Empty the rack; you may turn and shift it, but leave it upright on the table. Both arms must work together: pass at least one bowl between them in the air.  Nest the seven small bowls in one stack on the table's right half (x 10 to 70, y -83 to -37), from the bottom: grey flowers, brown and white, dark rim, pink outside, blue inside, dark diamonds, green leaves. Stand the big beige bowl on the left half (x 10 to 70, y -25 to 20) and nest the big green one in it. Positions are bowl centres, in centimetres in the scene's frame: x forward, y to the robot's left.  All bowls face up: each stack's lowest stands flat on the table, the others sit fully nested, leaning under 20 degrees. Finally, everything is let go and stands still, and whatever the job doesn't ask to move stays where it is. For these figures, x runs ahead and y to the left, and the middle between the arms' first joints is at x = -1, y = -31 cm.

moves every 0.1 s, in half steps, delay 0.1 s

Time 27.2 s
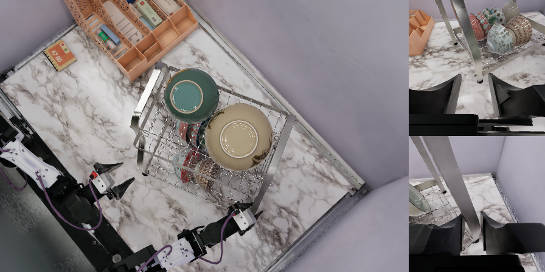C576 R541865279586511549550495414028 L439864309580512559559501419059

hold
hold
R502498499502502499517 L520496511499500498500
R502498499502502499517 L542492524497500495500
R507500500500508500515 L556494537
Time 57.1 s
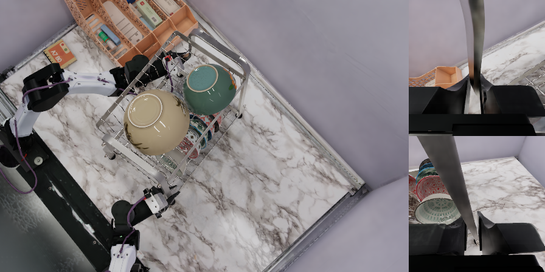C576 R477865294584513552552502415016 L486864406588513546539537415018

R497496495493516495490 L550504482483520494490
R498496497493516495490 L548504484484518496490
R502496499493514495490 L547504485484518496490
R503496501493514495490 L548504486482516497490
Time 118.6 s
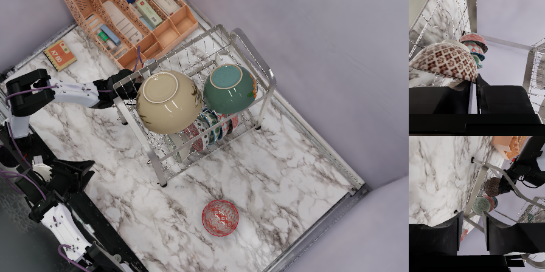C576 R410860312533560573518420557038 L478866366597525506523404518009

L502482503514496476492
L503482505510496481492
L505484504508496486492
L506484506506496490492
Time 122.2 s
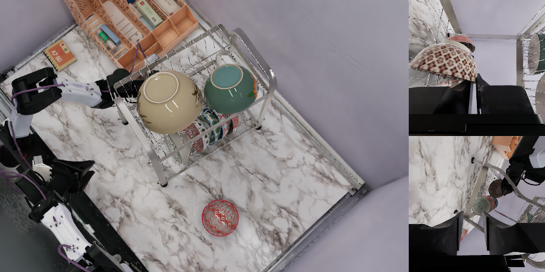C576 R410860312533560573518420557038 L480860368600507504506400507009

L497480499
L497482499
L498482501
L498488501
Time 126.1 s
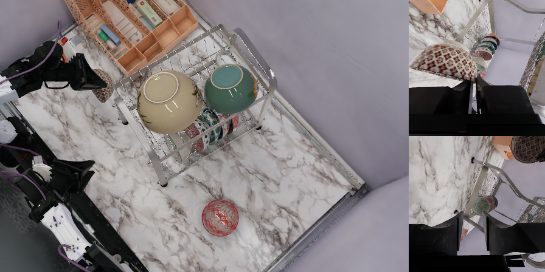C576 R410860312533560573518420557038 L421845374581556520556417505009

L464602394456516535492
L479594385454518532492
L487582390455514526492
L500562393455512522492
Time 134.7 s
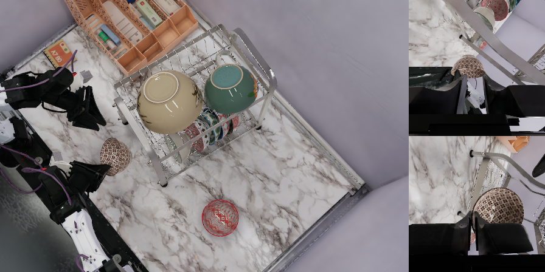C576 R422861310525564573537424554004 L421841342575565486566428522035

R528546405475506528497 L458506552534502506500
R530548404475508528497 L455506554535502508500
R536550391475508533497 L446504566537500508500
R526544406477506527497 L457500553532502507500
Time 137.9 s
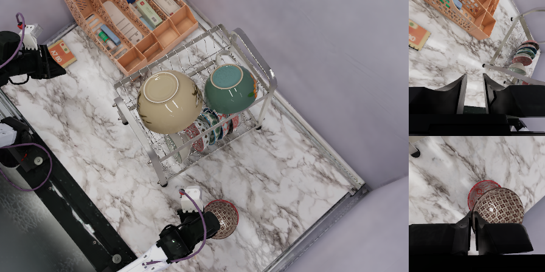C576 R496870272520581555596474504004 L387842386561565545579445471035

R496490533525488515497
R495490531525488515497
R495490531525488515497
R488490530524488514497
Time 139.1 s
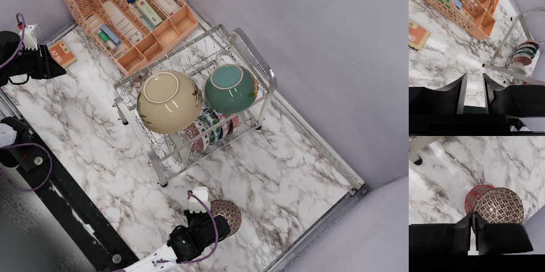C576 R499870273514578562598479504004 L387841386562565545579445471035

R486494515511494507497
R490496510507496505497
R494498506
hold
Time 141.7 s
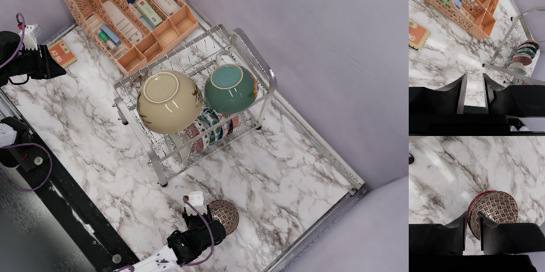C576 R498882275516571569596473505023 L387842386562565544579445471035

R448438498490492487517
R431446508486488480500
R425464511484488481500
R422482509484490481500
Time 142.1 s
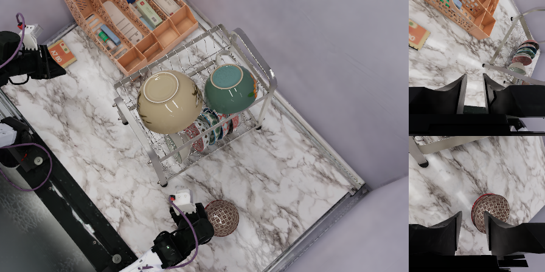C576 R491871277518569570592463512044 L387842386562565544579445471035

R422498501483494482500
R419508501484494484500
R422508501486492480500
R428506503488494479500
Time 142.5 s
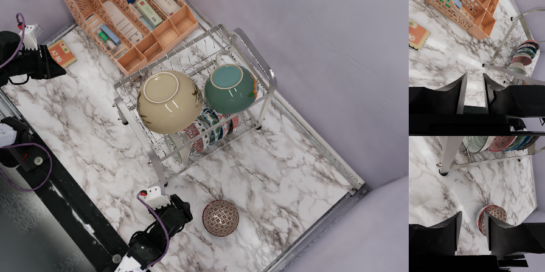C576 R477867282518568571584451525044 L387842386562565544579445471035

R434508501488494479500
R438504508491496477500
R443502513495496475500
R448502514497498474500
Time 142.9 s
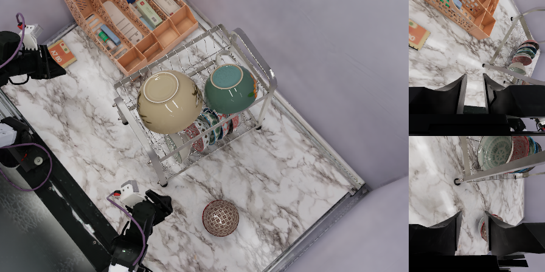C576 R463865286516566573573442536044 L387842386562565544579445471035

R456494528502500471500
R464486542505504469500
R467484551507506468500
R477482564505508465500
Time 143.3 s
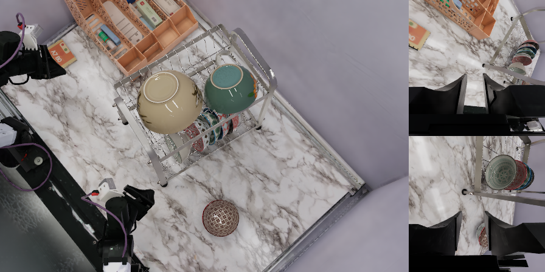C576 R451866291515565574560434545044 L387842386562565544579445471035

R488470579510510462500
R496456585514510464500
R511444595516508460500
R524438597517506458500
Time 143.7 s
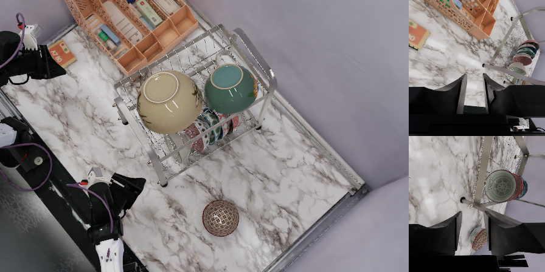C576 R446869300523566572547428551044 L387842386562565544579445471035

R530436596517504458500
R543442593513502458500
R554444589511500459500
R566444589508502458500
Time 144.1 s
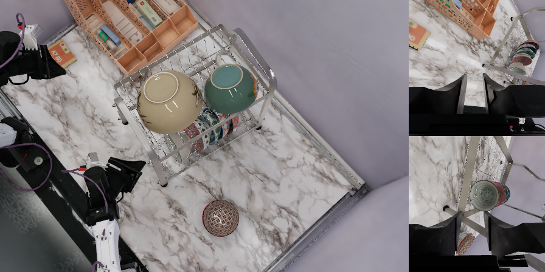C576 R448866313531560574532420551044 L387842386562565544579445471035

R553448567509502467500
R550454559507502468500
R550460550506502471500
R554464549506504474500
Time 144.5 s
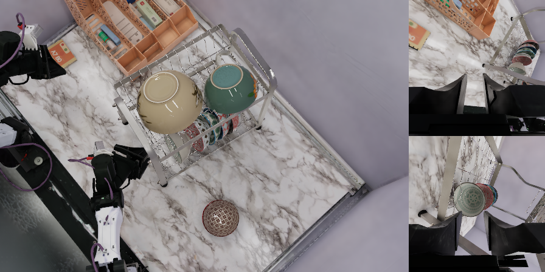C576 R455863323538555575519416551044 L387842386562565544579445471035

R552468546505504476500
R536468534505504481500
R528474528505504485500
R522482522506504490500
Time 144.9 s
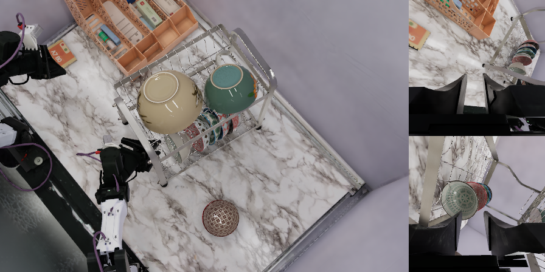C576 R461863328542552574511416553044 L387842386562565544579445471035

R523490516505506493500
R522492515503506494500
R521494513503506494500
R519498512501504495500
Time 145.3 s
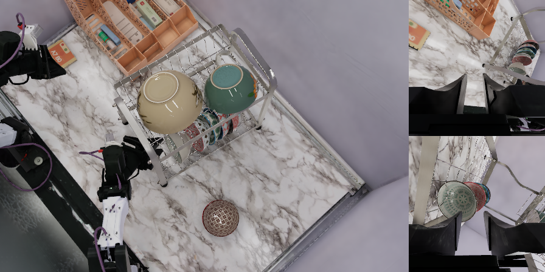C576 R463864330544551574508416553044 L387842386562565544579445471035

R519500512502504496500
R515496510502504496500
R511492507503506498500
R510490506503506498500
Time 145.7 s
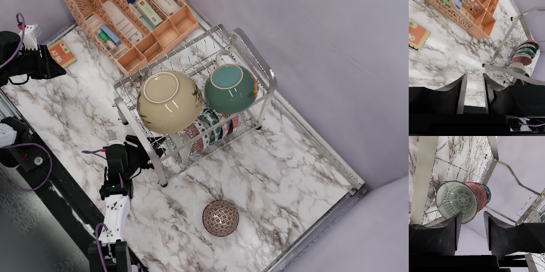C576 R465865330544551574507416554044 L387842386562565544579445471035

R509490504503506498500
R507490505503504498500
R507490505503504498500
R507490505
R507490505
R506490503
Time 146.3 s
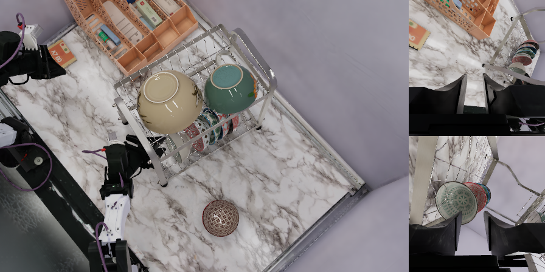C576 R465865331545551574507416554044 L387842386562565544579445471035

R505490501
R504494500
R503496498
hold
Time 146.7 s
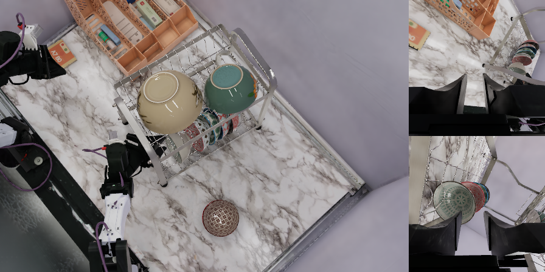C576 R465864331546550574507415553044 L387842386562565544579445471035

hold
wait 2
R502504503501502502500
R507508508499506503500
R509512511499508503500
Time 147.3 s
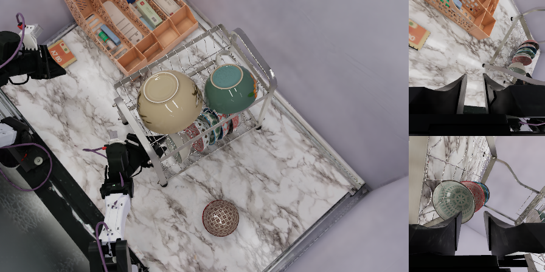C576 R466864331546549574507415553044 L387842386562565544579445471035

R512516512498508504500
R512520509498508504500
R514520508498506504500
R517520509
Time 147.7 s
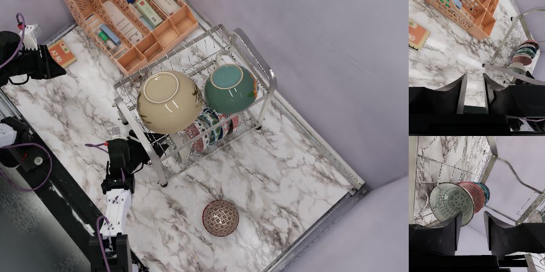C576 R468865334548550572508415553044 L387842386562565544579445471035

R518518511
R510512510
R507508512
R504508514
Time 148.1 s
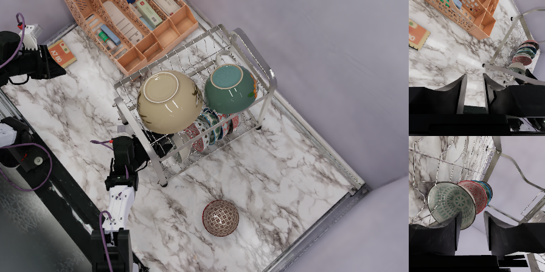C576 R471867335551550570510416554044 L387842386562565544579445471035

R503510512
R505512513
R505512516500494504500
R502510515500494504500
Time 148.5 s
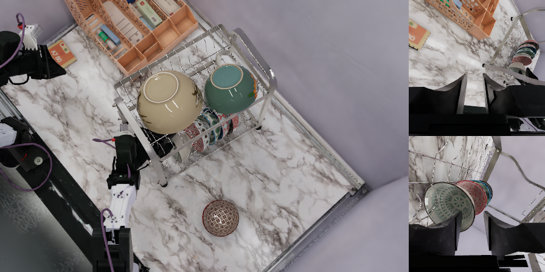C576 R473867335551550570510416553044 L387842386562565544579445471035

R498508513502494503500
R492508509501494502500
R491508508499494503500
R490510506499494503500
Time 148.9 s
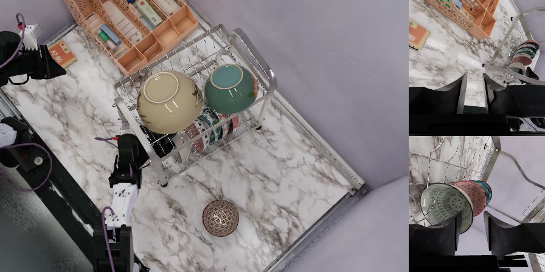C576 R474867336551549570511415552044 L387842386562565544579445471035

R490512506498494504500
R491510505499496503500
R494508501
R496504500
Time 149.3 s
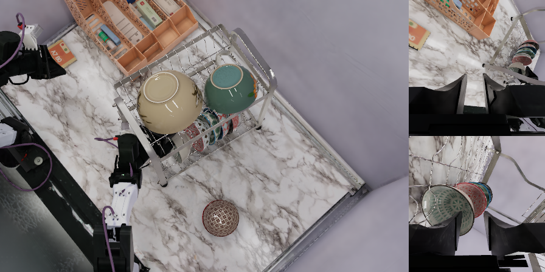C576 R474868337550550571511416552044 L387842386562565544579445471035

hold
hold
hold
hold
R501502497498500501460
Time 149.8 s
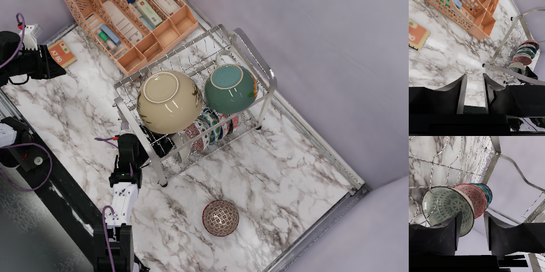C576 R473868337550550571511415552044 L387842386562565544579445471035

R501502497498500501460
R501502497498500501469
hold
hold
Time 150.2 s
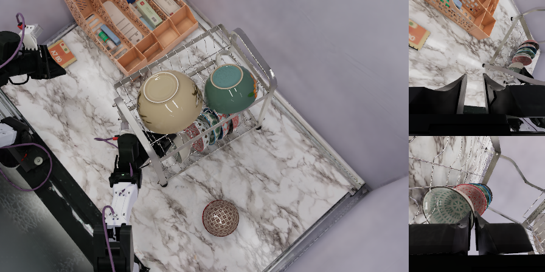C576 R473868337549550571511415552005 L387842386562565544579445471035

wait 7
R498500497502500496497
R498498497505500493497
R498496497509502488497
R501496495513502483497
R501492495516504479497
R504490495519504477497
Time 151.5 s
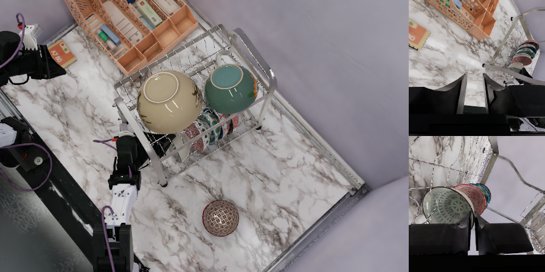C576 R472868337550547573507414550005 L387842386562565544579445471035

R504490495519506477497
R507490496520506475497
R510488497520508475497
R510486497520508475497
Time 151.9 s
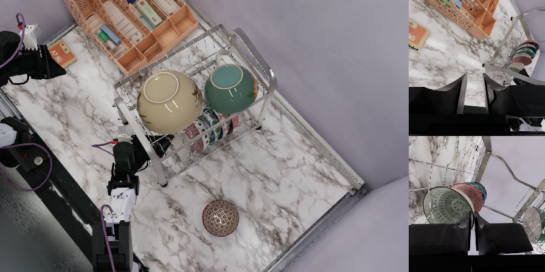C576 R471868337553538576501411545004 L387842386562565544579445471035

R509484499521508476497
R512480500524508477497
R514476501523508480497
R512474500522506482496
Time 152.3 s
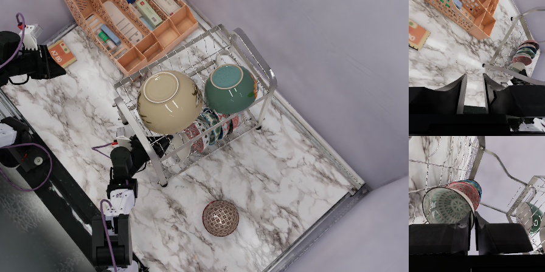C576 R471867336558527577491408539005 L387842386562565544579445471035

R510472501518506487496
R510468501517506490496
R512464500517506493496
R512460500516506495496
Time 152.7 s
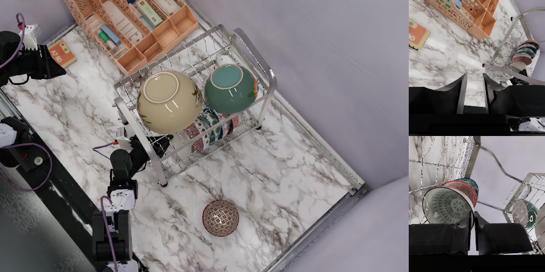C576 R471866336559522578487408536004 L387842386562565544579445471035

R513458499516506495497
R513452499516508495497
R513452499516508495497
R512452500516506495497
R512452500516506495497
R512452500516506495497
R512452500516506495497
R512452500516506495497
R512454500516506495497
R510456501516506495497
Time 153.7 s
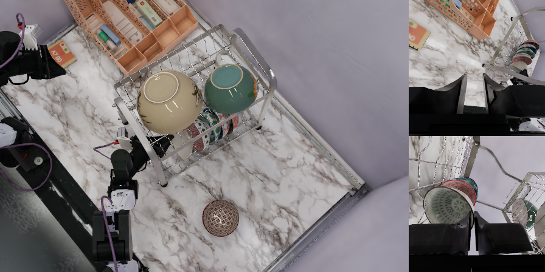C576 R472865336560521578486408536004 L387842386562565544579445471035

R505462501514506496497
R504474502511504498497
R501488502
hold
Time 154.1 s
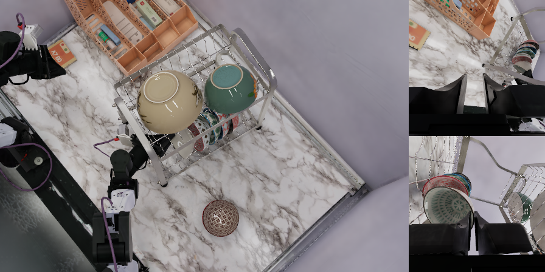C576 R473860336562514577485406530004 L387842386562565544579445471035

R497506502
R497506502
R497506502
R497506502
R497506502
R497506502
R498506501
R498506501
R500506500
R488486495497500502497
R476464491495502503497
R465448488499498510497
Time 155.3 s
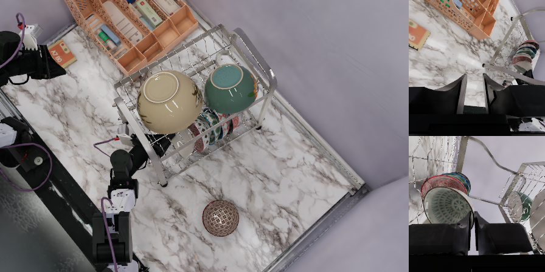C576 R473859336563515577485406530004 L387842386562565544579445471035

R456436488506494518497
R453448490510488529497
R454468492509482536497
R449486492507476544497
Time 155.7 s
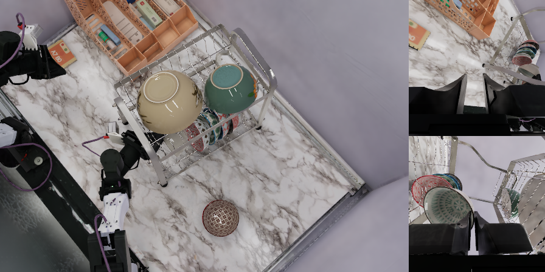C576 R468847335559514579492403524004 L387842386562565544579445471035

R443492494507472547497
R438492492507470552497
R436488489508470553497
R438490481506472554497
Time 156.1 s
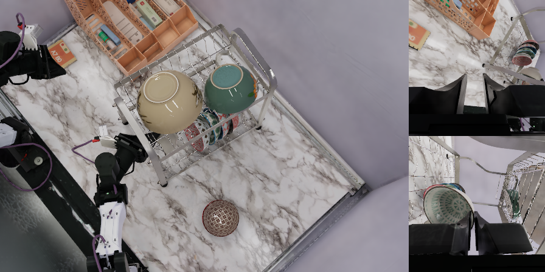C576 R462842333547520586509402518004 L387842386562565544579445471035

R439492475504472555497
R441496467501474557497
R443498461499474558497
R447504452496476560497
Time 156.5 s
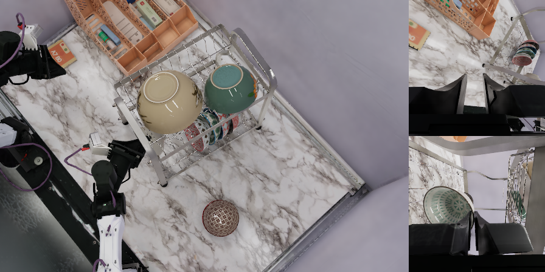C576 R455838328532525591530406515004 L387842386562565544579445471035

R452506445494478561497
R457514435490480562497
R467518427485482562497
R478528418482486561497
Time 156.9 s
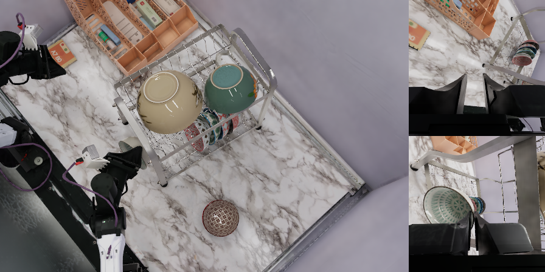C576 R449835319516531594552417519004 L387842386562565544579445471035

R482536413479488559497
R481538432482490548497
R487550434478494543497
R493560432476496542497
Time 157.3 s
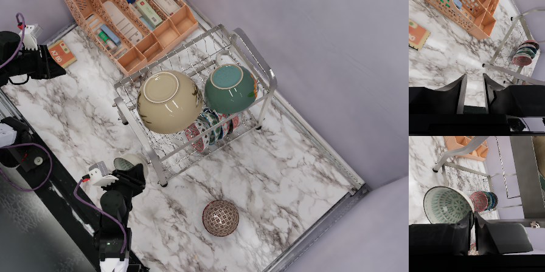C576 R450834306506536593569431522004 L387842386562565544579445471035

R503566429475498540497
R512572421471504542497
R513580423470504543497
R506584434469502541497
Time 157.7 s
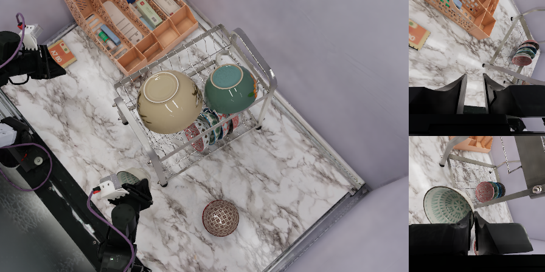C576 R455836295506541591579443521004 L387842386561565544579445471035

R511578440465506543497
R515572443464508549497
R531556450463514552497
R545534458466518550497
